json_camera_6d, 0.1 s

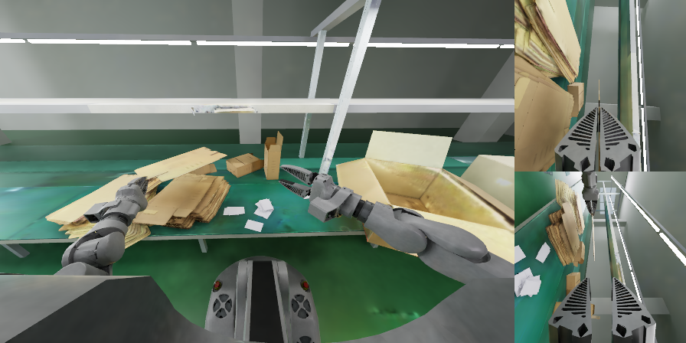R 98 12 540, -70 -36 61, 1 -86 -50, 52. L -478 34 626, -29 -47 83, -6 -86 -50, 3. Base. Head 0 30. Camera 609, 0 -86 -51
{"right": {"position": [0.098, 0.012, 0.540], "rotation": [-0.710, 0.352, -0.610, 0.006, -0.863, -0.504], "gripper": 0.052}, "left": {"position": [-0.478, 0.034, 0.626], "rotation": [-0.954, 0.197, -0.227, -0.058, -0.863, -0.502], "gripper": 0.003}, "base": [0.000, 0.000, 0.000], "head": [0.000, 0.528]}

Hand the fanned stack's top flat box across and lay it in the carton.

{"right": {"position": [0.098, 0.011, 0.540], "rotation": [-0.710, 0.351, -0.610, 0.006, -0.863, -0.504], "gripper": 0.052}, "left": {"position": [-0.451, 0.025, 0.629], "rotation": [-0.972, 0.162, -0.171, -0.055, -0.863, -0.503], "gripper": 0.000}, "base": [0.000, 0.000, 0.001], "head": [0.000, 0.527]}
